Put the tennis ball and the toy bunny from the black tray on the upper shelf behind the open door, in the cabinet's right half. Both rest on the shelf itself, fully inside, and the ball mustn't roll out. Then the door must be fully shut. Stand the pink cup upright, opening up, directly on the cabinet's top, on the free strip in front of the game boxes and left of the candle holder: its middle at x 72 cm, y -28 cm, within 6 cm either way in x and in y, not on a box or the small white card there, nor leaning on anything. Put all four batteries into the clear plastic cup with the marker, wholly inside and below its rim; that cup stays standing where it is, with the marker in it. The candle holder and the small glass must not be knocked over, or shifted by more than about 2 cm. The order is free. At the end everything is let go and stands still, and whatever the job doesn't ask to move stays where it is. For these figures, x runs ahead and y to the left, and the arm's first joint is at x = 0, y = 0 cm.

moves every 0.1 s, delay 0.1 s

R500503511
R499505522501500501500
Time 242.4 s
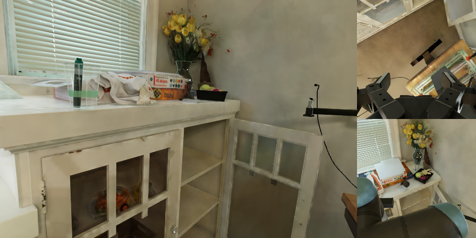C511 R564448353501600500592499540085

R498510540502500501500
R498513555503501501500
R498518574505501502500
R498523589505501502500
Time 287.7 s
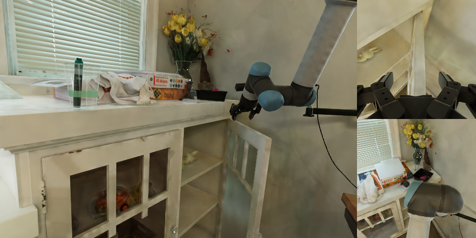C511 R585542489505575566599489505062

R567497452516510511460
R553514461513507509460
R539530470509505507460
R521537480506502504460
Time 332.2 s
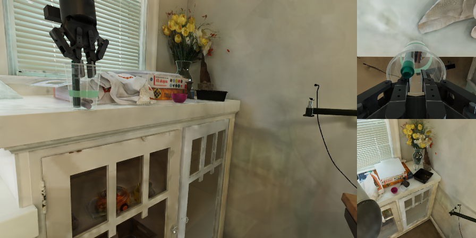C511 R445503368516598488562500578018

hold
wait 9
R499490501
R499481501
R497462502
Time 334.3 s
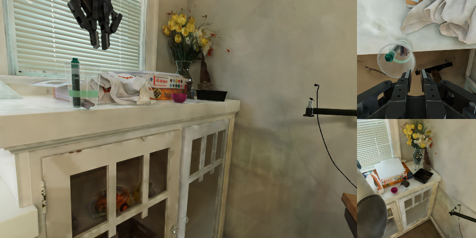C511 R453484382514599490569498572017

R569495590509520504500
R571497591509520504500
R572497592510520504500
R572498592510520505500
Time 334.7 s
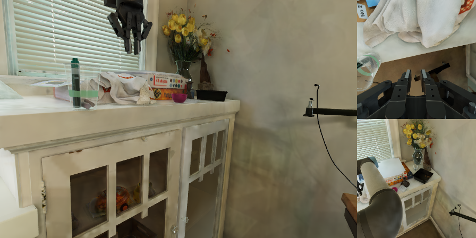C511 R467484401510599494579496561017

R572498592510520505500
R572498592510520505500
R572498593509520504500
R572498593509521504500
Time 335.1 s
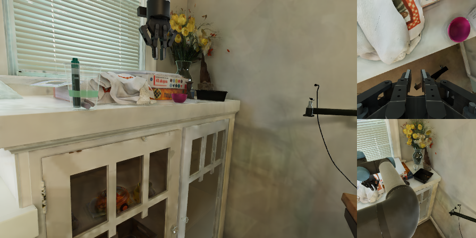C511 R484484423506600501588494547017

R572498593509521504500
R572498593510521504500
R572498593510521504500
R572500593511522504500
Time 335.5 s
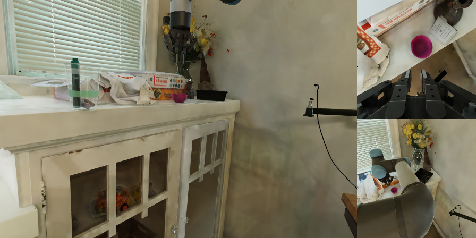C511 R504485448503600508595494529017

R572502592511523503500
R572507592512525502500
R572512592513527501500
R572520591515531500500
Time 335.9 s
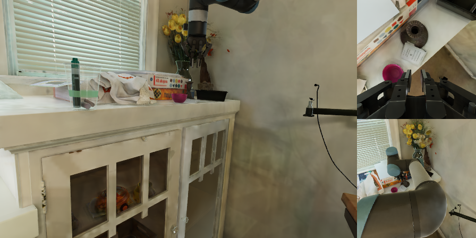C511 R521486470503598517599495510017

R571525591516534499500
R570529590518536497500
R569532589518538496500
R563536581517534496500
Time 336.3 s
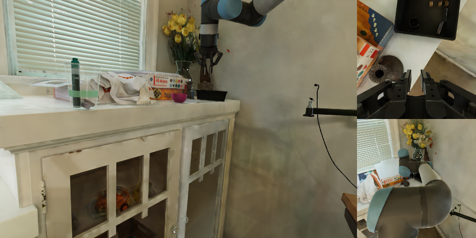C511 R537492491511595528598494481017

R556540573514530497500
R545542558510521498500
R535543545507514499500
R525537532504508499500
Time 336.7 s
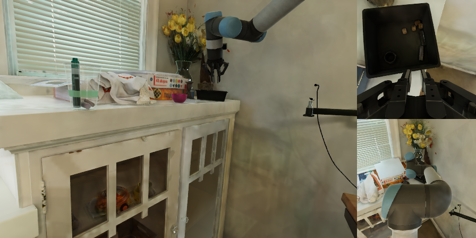C511 R549500506520592534592495460017

R517530522502504500500
R510520514
R506512509
R503507505
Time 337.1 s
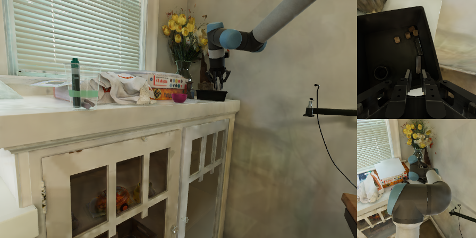C511 R554508512522591536590495456017

R502504504
R501502502
R501501502
hold
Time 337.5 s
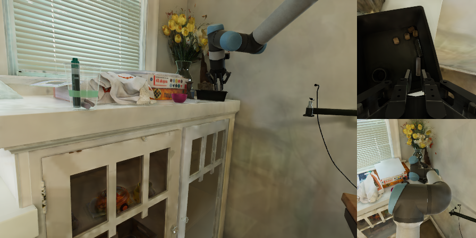C511 R554509513522591536590495456017

hold
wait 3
R501506500500500499500
R503511502499499498500
R506520504499499497500
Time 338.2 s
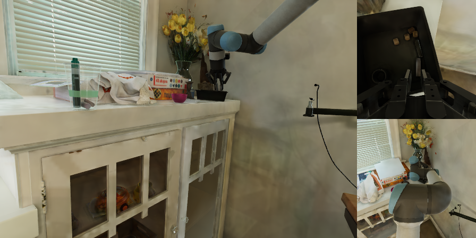C511 R555509513522591536590495456017

R508527507499499497500
R508528508
R508527509
R507522508
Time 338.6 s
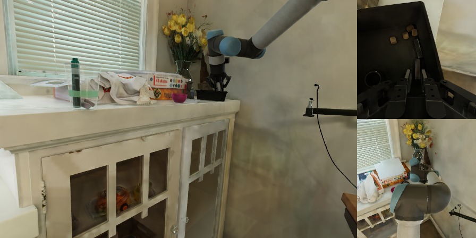C511 R556515515524591535590493457017

R505518507
R504512505
R503507503
R502504502
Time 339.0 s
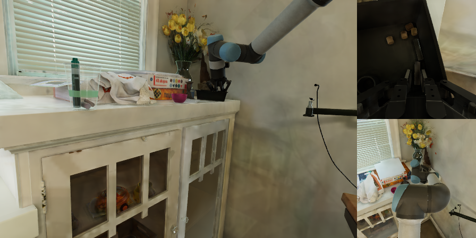C511 R557519516524591535590493457017

R501502501
hold
hold
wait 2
R500502499
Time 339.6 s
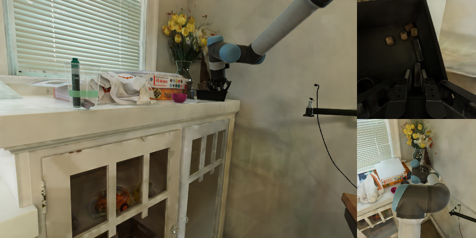C511 R557519517524590535590493457017

R500502499500500500482
R500501499500500500482
R500501499500500500482
hold
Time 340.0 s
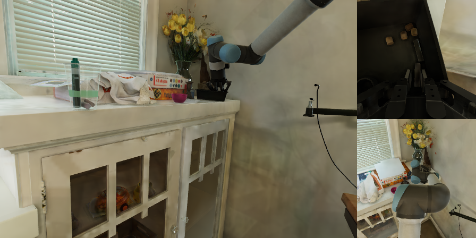C511 R558520517524590535590493457010

R500501499500500500490
R500501499500500500490
R500501499499500500490
hold
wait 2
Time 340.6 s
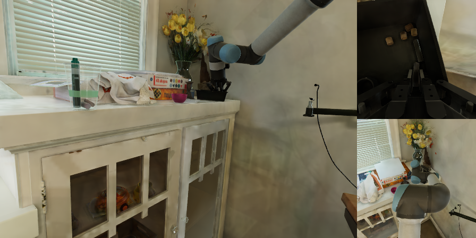C511 R558520517524590535590493457010

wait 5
R499492501
R498484502
R496465504
R495448507
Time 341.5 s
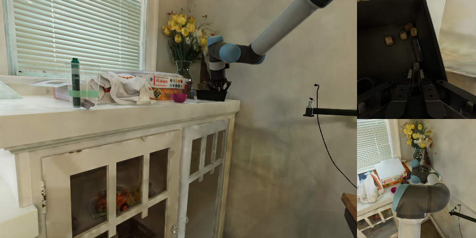C511 R558519517525591534590492457010

R487436497499494501490
R479430487498489501490
R465435464496479502490
R454441445494471502490
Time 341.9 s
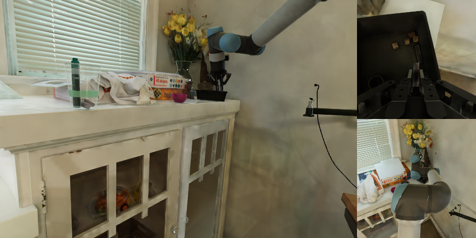C511 R555506516523591534592491462010

R446448429492465502490
R441453419491461502490
R438457413490459502490
R436459410490459502490
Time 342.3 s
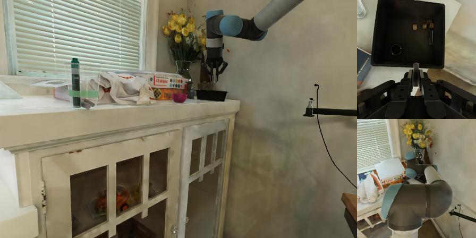C511 R542496499512594532599491490010

R435463408490460502490
R434466407491462501490
R434471407492464500490
R433474407492466499490
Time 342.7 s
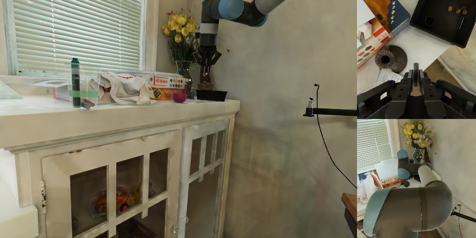C511 R526488477502597526597492523010

R432478407493469498490
R431481407494471498490
R431484407494472497490
R431485407495473497490
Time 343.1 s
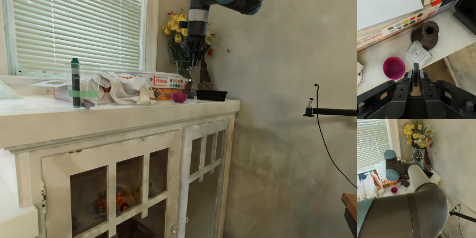C511 R510485456498598519588493548010

R431486407495473497490
R430486407495474497490
R430486407495474497490
R430485408495474497490
